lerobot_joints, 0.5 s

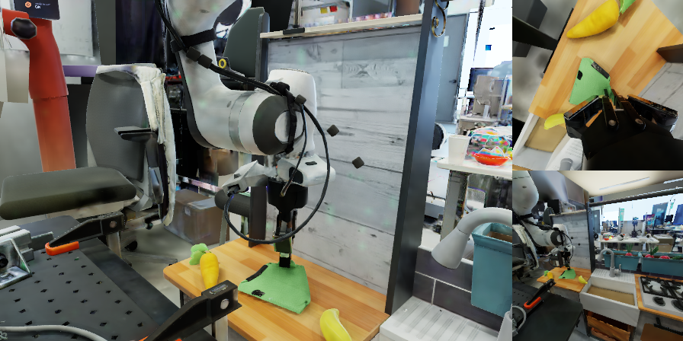R joints 1 58 4 -98 -7 157 61, 627 65 44, 0 2 -100, 79 62 1, 9. Camera 177 -375 379, 63 73 -25, 76 -65 0
{"j1.pos": 1.0, "j2.pos": 57.7, "j3.pos": 4.1, "j4.pos": -98.4, "j5.pos": -6.6, "j6.pos": 156.7, "j7.pos": 61.3, "grip.pos": 10}

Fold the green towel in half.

{"j1.pos": 1.1, "j2.pos": 57.2, "j3.pos": 3.7, "j4.pos": -98.3, "j5.pos": -7.5, "j6.pos": 156.3, "j7.pos": 61.4, "grip.pos": 0}
